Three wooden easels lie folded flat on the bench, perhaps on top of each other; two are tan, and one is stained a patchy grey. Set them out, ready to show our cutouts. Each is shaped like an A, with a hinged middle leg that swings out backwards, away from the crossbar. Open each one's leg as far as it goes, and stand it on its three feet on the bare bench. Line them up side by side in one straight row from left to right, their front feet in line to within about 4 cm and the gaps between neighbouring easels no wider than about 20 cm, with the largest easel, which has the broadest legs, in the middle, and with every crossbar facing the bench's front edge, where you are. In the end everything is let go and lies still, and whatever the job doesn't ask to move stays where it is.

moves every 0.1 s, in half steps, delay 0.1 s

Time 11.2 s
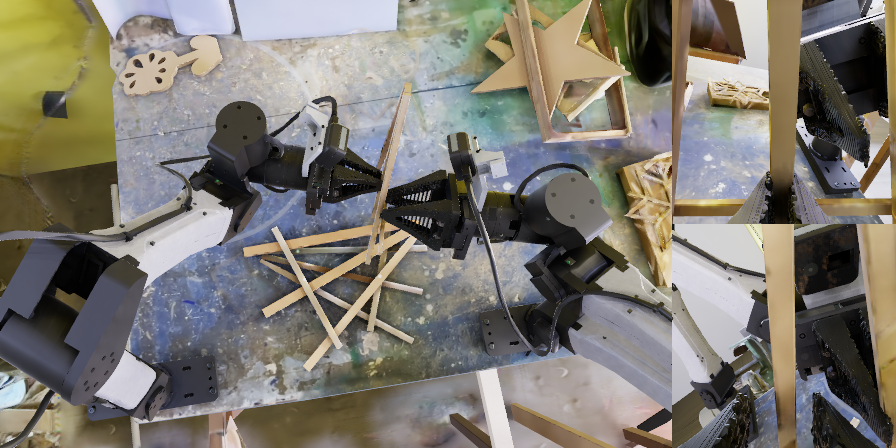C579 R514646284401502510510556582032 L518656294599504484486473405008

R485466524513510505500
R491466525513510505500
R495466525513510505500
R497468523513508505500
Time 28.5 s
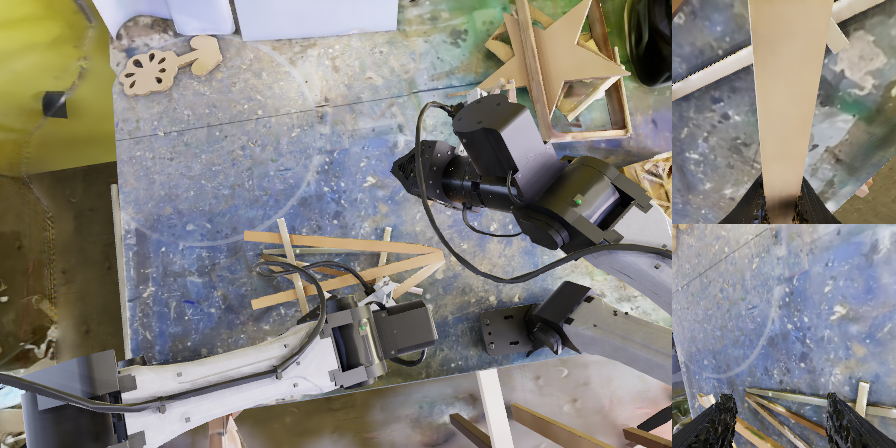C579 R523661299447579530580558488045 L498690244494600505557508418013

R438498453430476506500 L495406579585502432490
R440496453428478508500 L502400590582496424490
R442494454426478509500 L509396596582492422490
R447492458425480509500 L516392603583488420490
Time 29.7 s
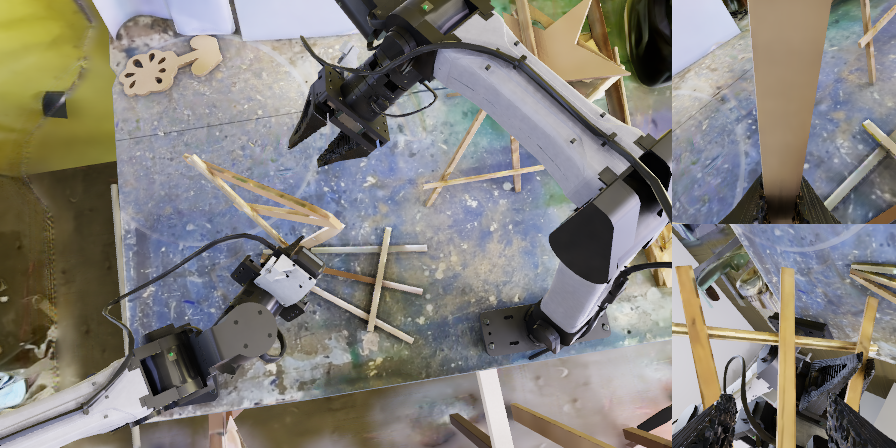C579 R489652302433559456574557464045 L491674280547542578577522441013

R477502476456492505500 L506472568519488474490
R491502471466494500500 L509454541519492476490
R499500470472496499500 L511446529518494478490
R502502470473496497500 L510442521518496478490
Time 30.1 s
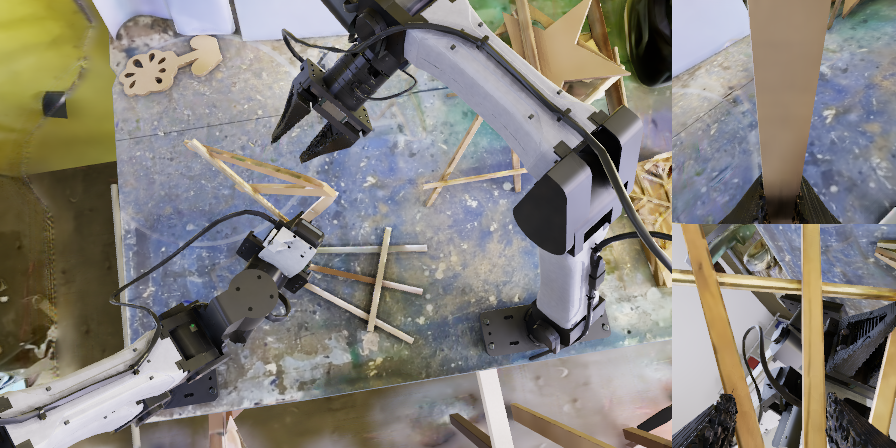C579 R485651303432552448573556460045 L490679288545539580581521445013

R504506469473496495500 L506446519516496480490
R504508469475496495500 L504450520516494482490
R504508469475496495500 L504452518514494482490
R505508473477498495500 L506456513512494484490
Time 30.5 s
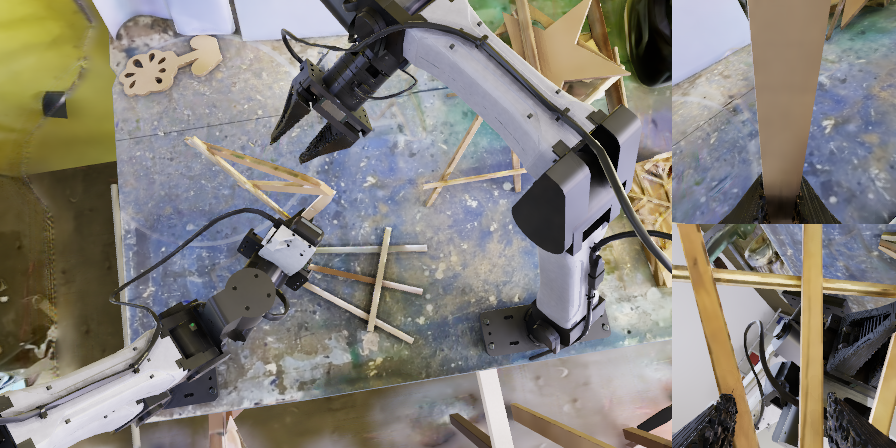C579 R485651303432550446573555459045 L491677289546536581581520445013

R506508479481498494500 L503464512511494487490
R506506485487498495500 L501470510509494491490
R505506489491500495500 L499476508507496493490
R503504494 L499486506504496496490
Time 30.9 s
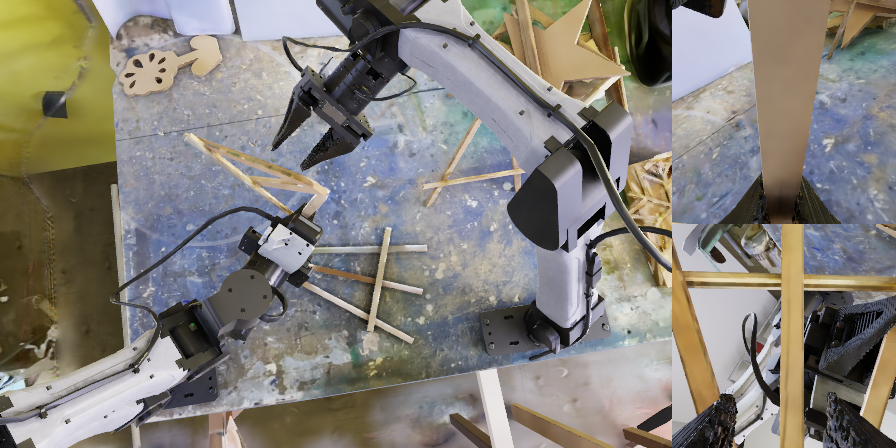C579 R485651301433546442574551455045 L492673290547531583582518446013

R502504498 L500492504
R502504498 L498494502
hold
hold
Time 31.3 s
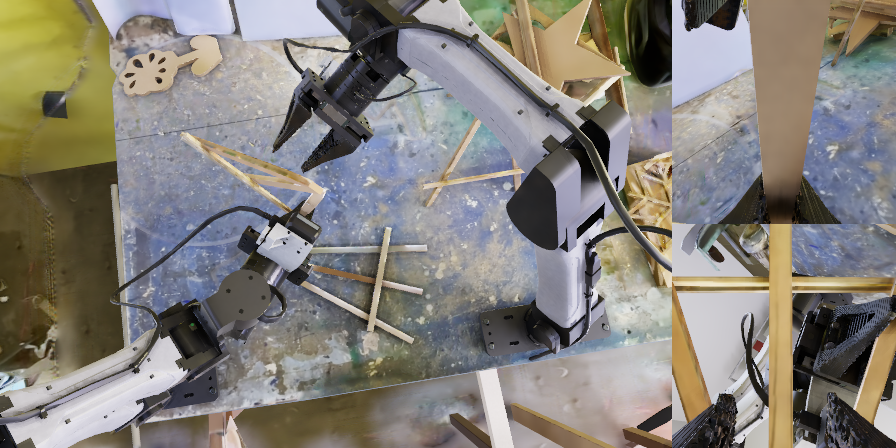C579 R486652300433546441574550455045 L491672290546529584583518448013

hold
hold
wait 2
R484498502505502505500
R470498501507504509500
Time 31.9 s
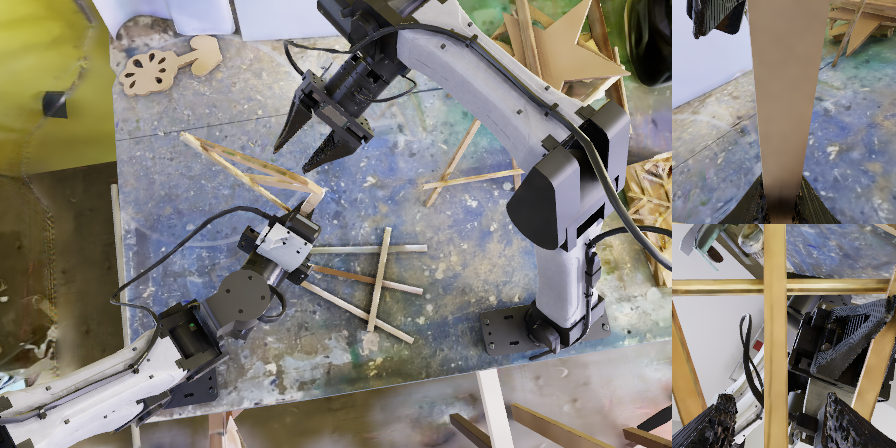C579 R486652300433546441574549454045 L491672290546529584583518448012

R454500487508504513500
R445494474508502517500
R448484468510502517500
R452474469512502519500
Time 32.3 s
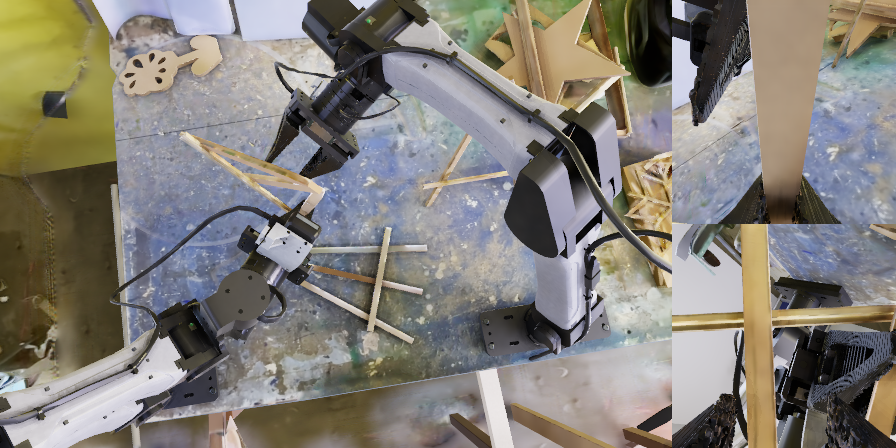C579 R481659296434545440575546452045 L491672290546529584583518448012

R467468478510502515500
R480468484508500513500
R487466495507500511500
R494466499507500511500
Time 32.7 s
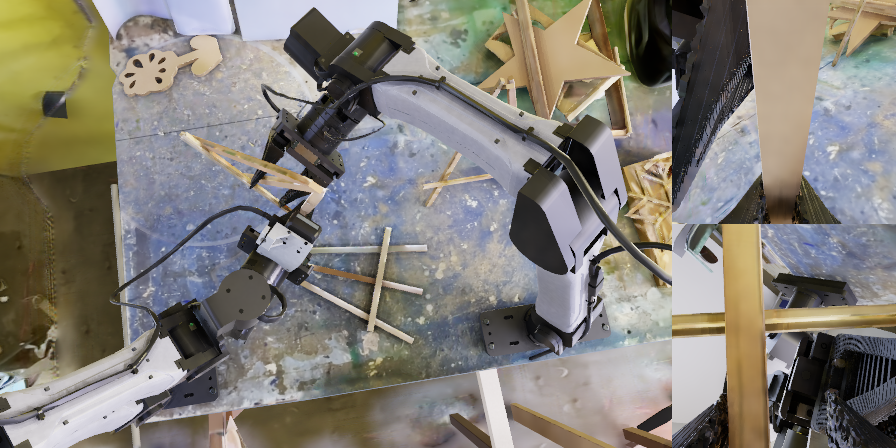C579 R477661291434545440575546452045 L491672290546529584583518448012

R494464501510500513500
R494464501510500513500
R494464501510500513500
R494464501510500513500
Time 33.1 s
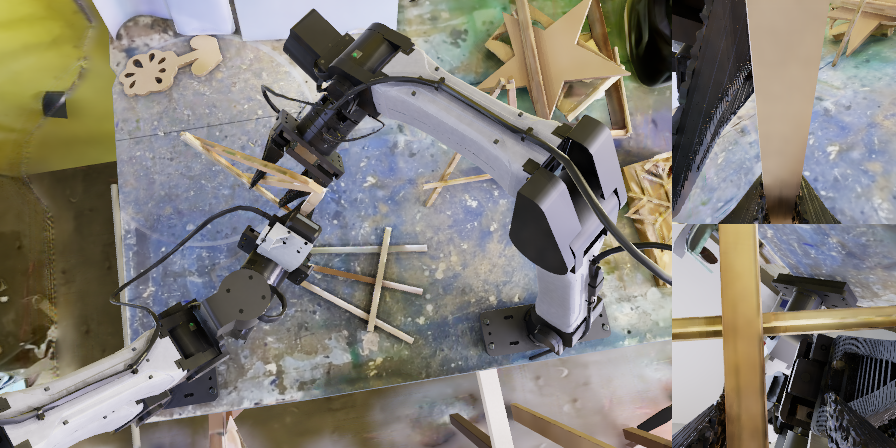C579 R477661291434545440575545452045 L491672290546529584583518448012

R496466500507500511500
R496478498505500507500
R498492500502500504460
R498502500500500500460
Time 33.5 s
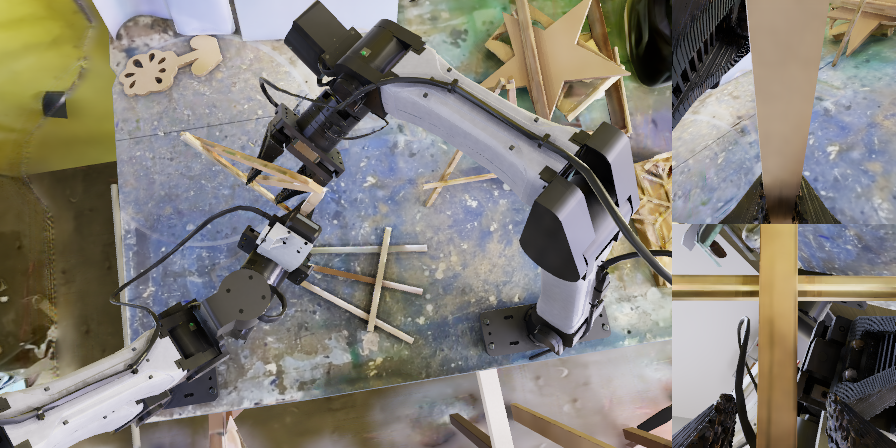C579 R476656291431543442572551454034 L491672290546529584583518448012

R500506500500500500477
R500504500500500500487
R500504500500500500487
R500504502500500498487
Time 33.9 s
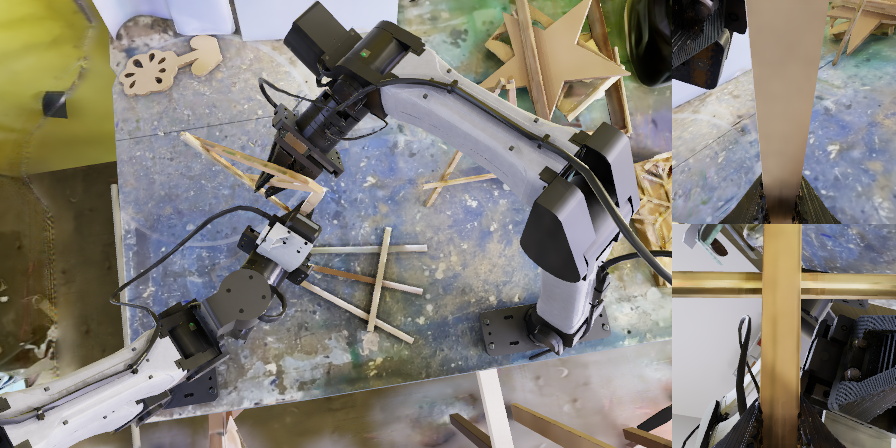C579 R476656291431543441572552454014 L491672290546529584583518448012

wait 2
R506510515509506493490 L478526486487492514490
R510516531518512486490 L455554473473482525490
R524516548531520476490 L432554454462470535490
R539514562541528469490 L418550439456462541490
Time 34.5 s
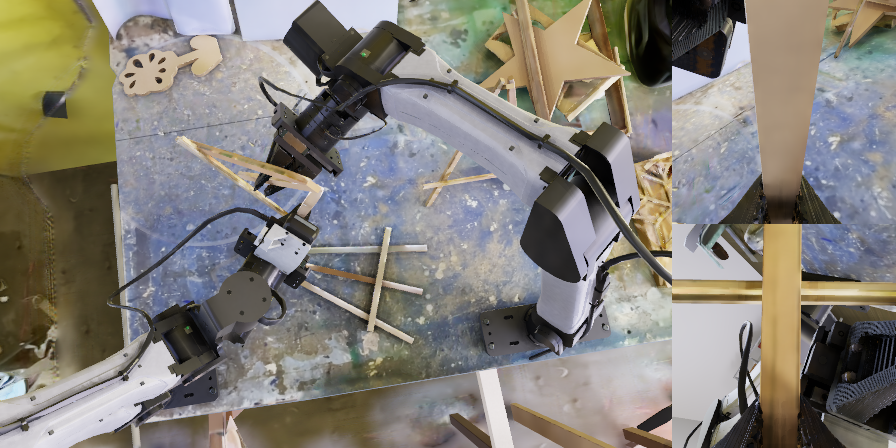C579 R476656291431544442572552453014 L490672289545533583584518448012

R550504567545532469490 L422530433456462541490
R556502566544532467490 L426518432460464539490
R545500555537526474490 L450508447469472528490
R533500542530520480490 L474496463480482516490
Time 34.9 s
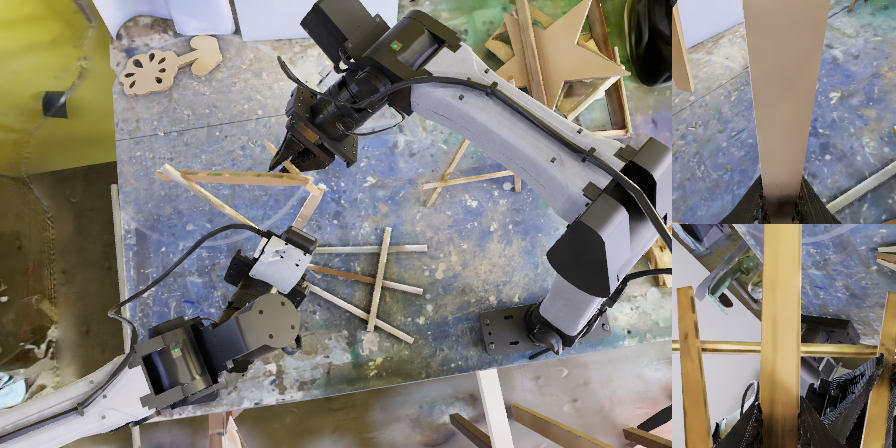C579 R481655297431559459572551453014 L486671280532551580587517455013

R524504531522512485490 L480502480489486511490
R517508526517508490490 L483508490495490511490
R515512524515506492490 L486512498497492508490
R512512521513504492490 L488510501499492508490
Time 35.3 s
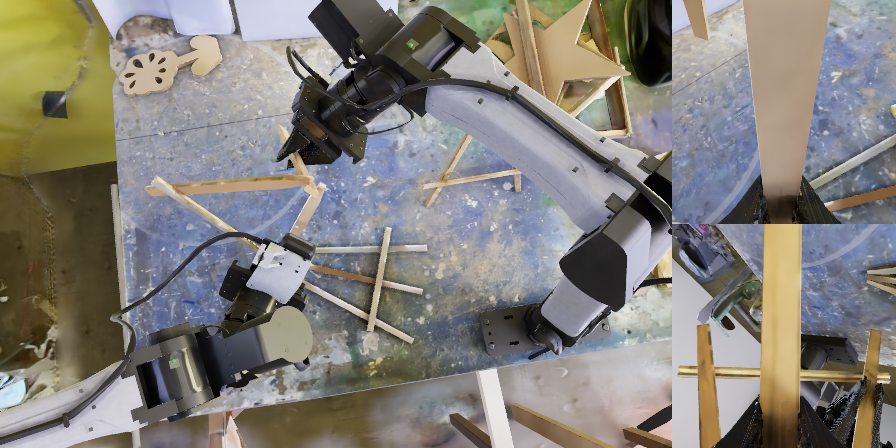C579 R484653300432566468572551452014 L485669275526559577589517457013

R510510519511502495490 L488508501501492508490
R512508517511502495490 L490508501501492508490
R510506515509502495490 L490506503503494506490
R509504511508502497490 L491504505503496506490
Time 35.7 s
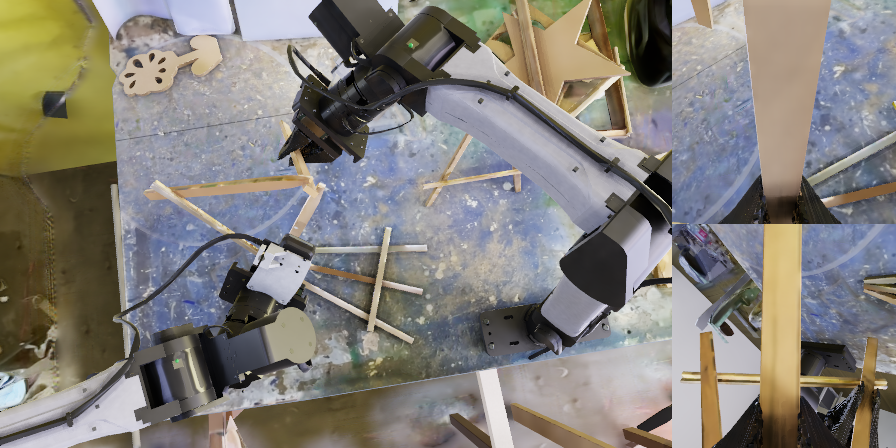C579 R484654301433568470572551453014 L484670275524560576589517458013

R507502507 L491500505503498506490
R505504505 L493500505503498506490
R504504504 L492500503
R504504502 L494500503
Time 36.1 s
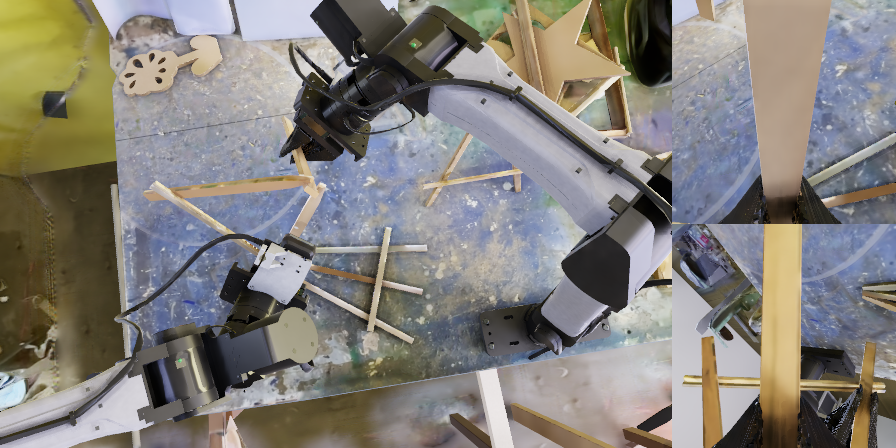C579 R485654302433569473572552454014 L484670275523560577590518459012

R502504502 L492500503
R502504502 L494500501
R502504502 L494500501
R502504502 L494500501
R502504502 L494500501
R502504502 L496500500
R502504502 L496500500
R502504502
